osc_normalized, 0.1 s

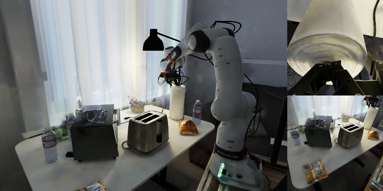R 495 -494 272, 0 -41 -91, 100 2 0, 43. Camera -53 797 567, 53 -80 -26, -83 -55 0

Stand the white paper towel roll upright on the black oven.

[0.000, -0.002, 0.003, 0.000, 0.000, 0.000, 0.94]
